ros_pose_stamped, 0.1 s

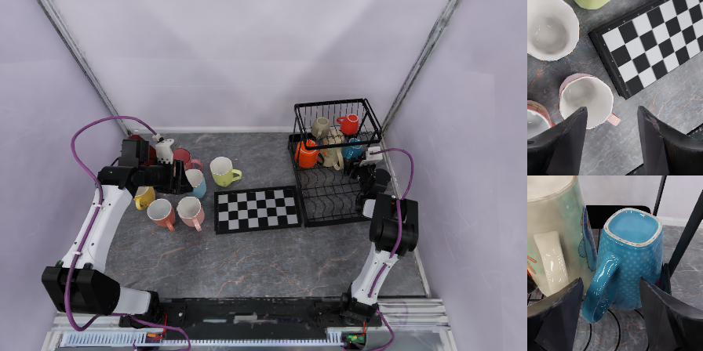R 529 -384 108, 99 14 -4, 14 -99 0, 55. L 340 209 225, 48 -48 -73, -34 -87 35, 48. Camera -94 -40 981, 53 0 -85, 0 -100 0
right_pose: {position: {x: 0.5294, y: -0.3840, z: 0.1083}, orientation: {x: -0.719, y: -0.052, z: -0.691, w: 0.048}}
right_gripper: {position: 0.0553}
left_pose: {position: {x: 0.3400, y: 0.2086, z: 0.2246}, orientation: {x: 0.924, y: -0.114, z: 0.287, w: 0.224}}
left_gripper: {position: 0.0477}

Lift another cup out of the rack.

right_pose: {position: {x: 0.5272, y: -0.3781, z: 0.1064}, orientation: {x: -0.719, y: -0.042, z: -0.692, w: 0.040}}
right_gripper: {position: 0.0619}
left_pose: {position: {x: 0.3393, y: 0.1815, z: 0.2461}, orientation: {x: 0.891, y: -0.021, z: 0.318, w: 0.325}}
